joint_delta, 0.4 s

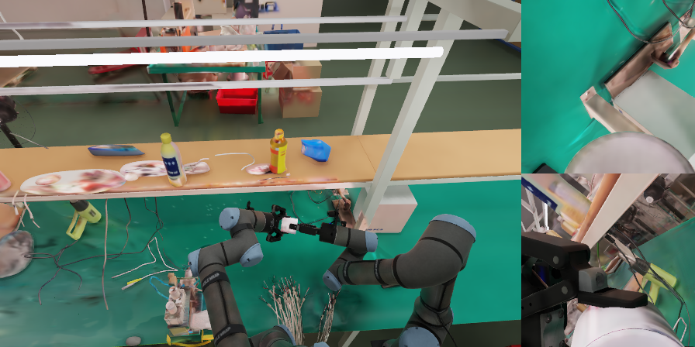R joints -48 -107 -130 57 120 50, 421 70 353, 31 95 0, 61 -19 -77, 60. L joints -72 -66 -122 -73 40 -46, 428 89 352, 33 -70 -63, 73 -23 64, 60. Camera -226 238 1286, 71 -5 -70, -7 -100 0

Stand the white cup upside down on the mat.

R500500500500500500461 L510507506476499515528
